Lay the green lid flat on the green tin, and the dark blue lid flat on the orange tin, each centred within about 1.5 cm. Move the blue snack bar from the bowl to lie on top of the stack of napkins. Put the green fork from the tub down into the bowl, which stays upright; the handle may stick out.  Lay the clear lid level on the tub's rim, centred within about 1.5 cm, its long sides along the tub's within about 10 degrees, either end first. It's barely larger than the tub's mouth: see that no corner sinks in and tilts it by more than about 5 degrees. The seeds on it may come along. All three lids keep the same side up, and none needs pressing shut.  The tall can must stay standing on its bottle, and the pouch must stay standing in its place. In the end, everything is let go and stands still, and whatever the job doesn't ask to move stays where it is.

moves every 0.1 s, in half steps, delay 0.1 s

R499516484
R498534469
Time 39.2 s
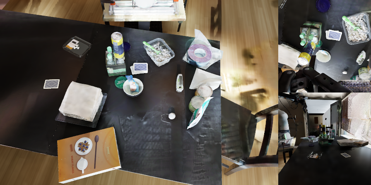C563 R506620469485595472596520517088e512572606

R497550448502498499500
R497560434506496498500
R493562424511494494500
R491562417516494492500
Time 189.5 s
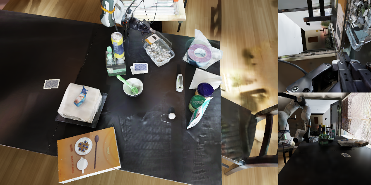C563 R526713470588506453498600509004e489594480

R504494494500504506497
R505494496
R504494499
hold
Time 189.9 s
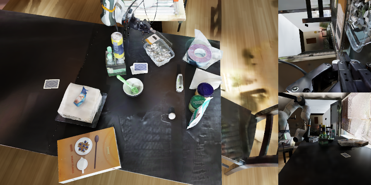C563 R527712470587508452495599509004e489592480

hold
R496502499
R496502499
R496504499
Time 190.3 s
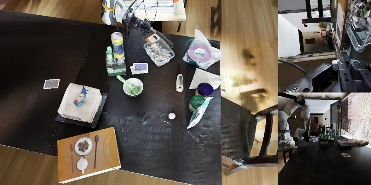C563 R527712470587509451495599509004e490591481

R496502501
R496502501
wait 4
R500514500501502497497
R500524500501504496497
R500526500
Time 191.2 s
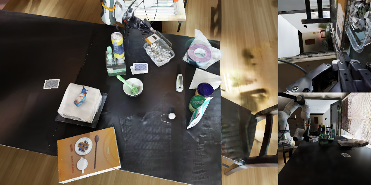C563 R527713470587510451494599510004e490592480

R502528499498504494497
R503528495498504494497
R502520493498502494497
R500520494498502494497
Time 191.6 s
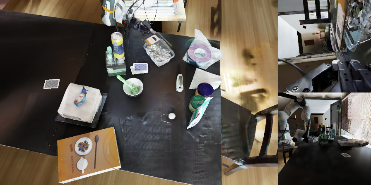C563 R527716471586510451494599511004e490595479

R499518492498504494497
R499518492496504495497
R499520492496504495497
R500514494496504493497
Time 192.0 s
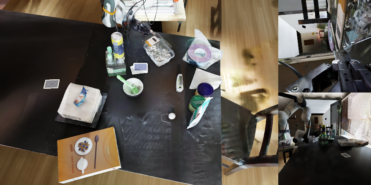C563 R527718471587511451494599511004e489597478

R499510492497504492497
R499506492498504494497
R499506492498504494497
R500504494498504494497
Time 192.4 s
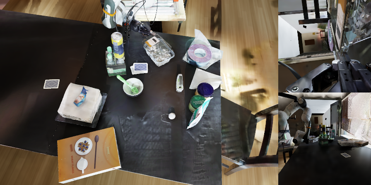C563 R527719470587510451495599510004e489599477

R500504494498504494497
R498504494
R499504496
hold
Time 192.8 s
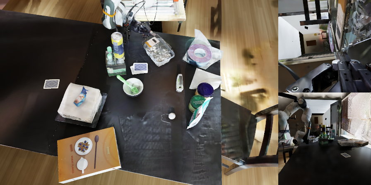C563 R527720470586508450497599510004e487600477

hold
hold
hold
hold
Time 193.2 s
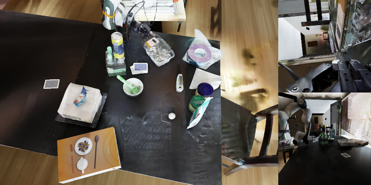C563 R527720470586507449498600509004e487601477

R500498500501498502526
R500498500501498502526
R500498500501498502523
R501498502501498502514
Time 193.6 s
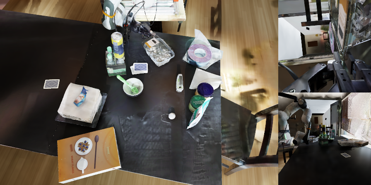C563 R527720469586507449498600509026e487601477

hold
hold
hold
hold
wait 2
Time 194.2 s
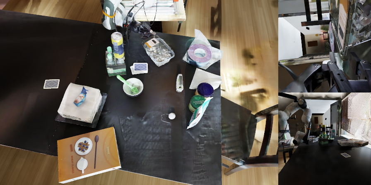C563 R527720469586507450497600509030e487601477

hold
hold
hold
hold
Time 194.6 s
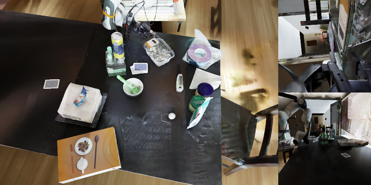C563 R527720469586508450497600509030e487601477

R491498503
R480498505
R470498504
R465496503
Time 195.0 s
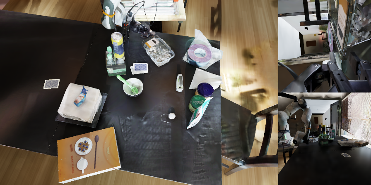C563 R525720470586509450495599510030e487600477

R461496498
R460496494
R470496491498500494500
R471492491497502492500
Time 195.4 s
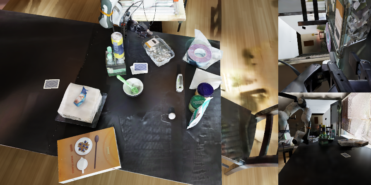C563 R521720470586511450493599510030e486600477

R473490490499502492500
R476490491499502492500
R477486489499500492500
R479482488499500492500
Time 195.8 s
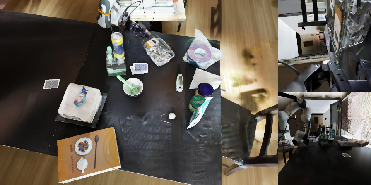C563 R519720470586511450493599510030e485600478

R480480486499500492500
R478478484497500492500
R483480487497500492500
R486484490497500492500
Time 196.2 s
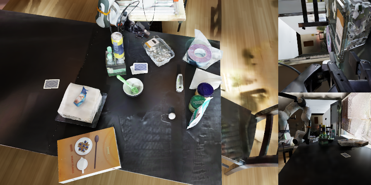C563 R517719468586511450493599510030e485599478

R490488495499502492500
R490492497499502492500
R490492497499502492500
R490492497499502492500
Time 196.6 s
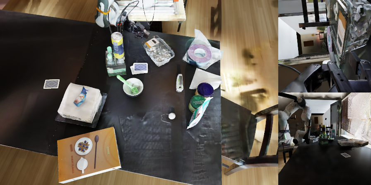C563 R516718468586510450494599510030e485598479

R491494499500500494500
R493498498
hold
R502504499
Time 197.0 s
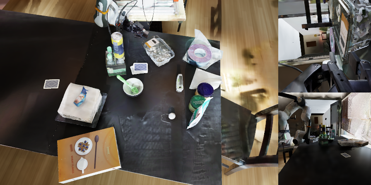C563 R515716468586508449496599510030e483598479

R506506500
R507506502
R507506502
R504506501
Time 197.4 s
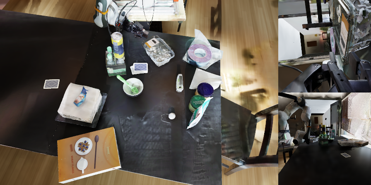C563 R515717468586508450497599510030e483598479

R503504501
hold
hold
hold
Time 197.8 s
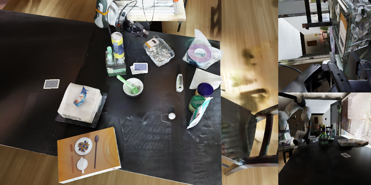C563 R515717468586507450497599510030e483599479

hold
R503500495
R506500492
R508500487
R511500484
R511500482
R510500480
R509500478
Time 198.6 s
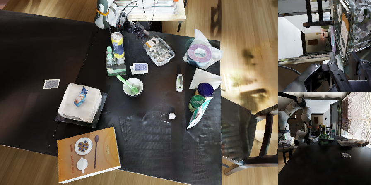C563 R517717467587507451498600509030e484599479

R509500476
R509500476
R509500476
R507500478
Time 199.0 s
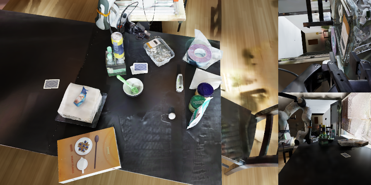C563 R518717465587506451498600508030e485599478

R505500484
R502500487
R500500487
R498500488
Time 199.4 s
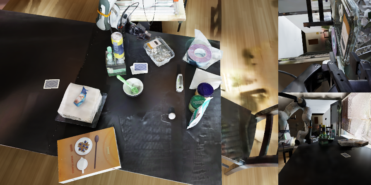C563 R519717464587506451498600508030e485599478

R498500488
R501500491
R502498493
hold
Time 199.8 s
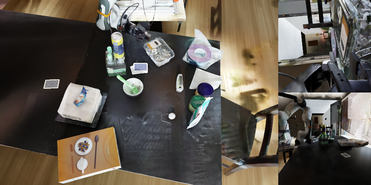C563 R519718462586507450498600509030e486599478

hold
R501498504
R501498504
hold
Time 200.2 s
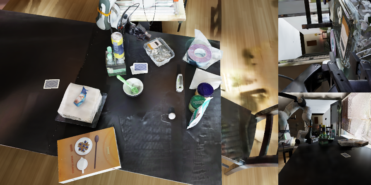C563 R519717462586508450497599510030e486597479

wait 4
R492500507
R486498515
R483478518
R481460523
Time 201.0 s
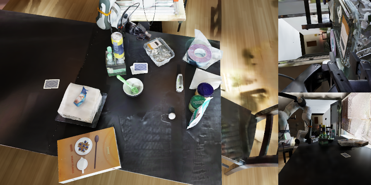C563 R519717463586508450496599511030e486596479

R481432523
R484408522
R487400519
R493398517
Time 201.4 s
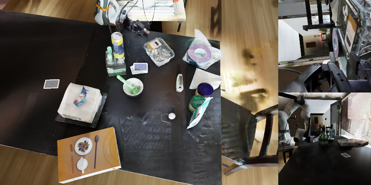C563 R516709465585509449496599510030e486590483

R498424513
R502450512
R504474511
R504490513
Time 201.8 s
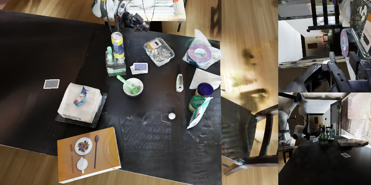C563 R515700465585508447497600509030e488582488

R503496514
R500496513
R499496509
R497496505
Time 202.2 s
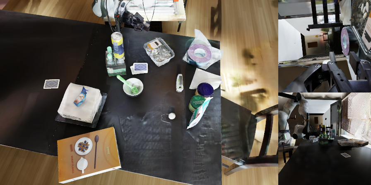C563 R516700467586508449497599510030e488581488

R498496501
R497496499
R499498496
hold
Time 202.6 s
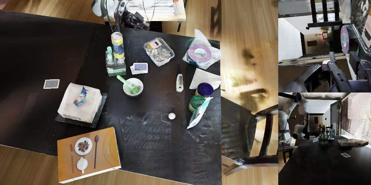C563 R516700467586508450496599510030e488581489

hold
hold
R498490501497500499514
R496480501497500499514
R495470504499500498525
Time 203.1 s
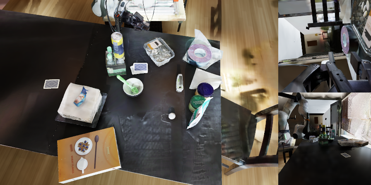C563 R515699467586508450496599510043e489580489

R493462504499502498516
R496458506499502498529
R499456509499504498521
R501456510499504498526
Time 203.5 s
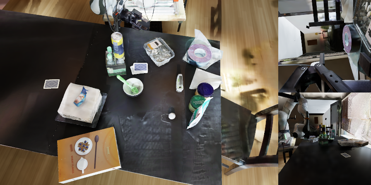C563 R514695468587508451496599510072e489577492

R501458510499502498517
R503468508498502501515
R504480505498502501507
R504490505
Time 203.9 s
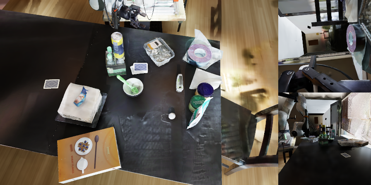C563 R513690468587507450497600509088e490573496

R506496504
R504500505
R504500505
R503500503
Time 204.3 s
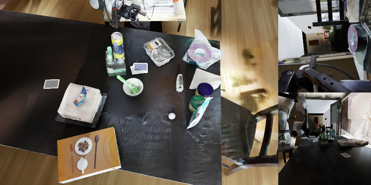C563 R514690469586507450497600509088e490572497

hold
hold
hold
hold
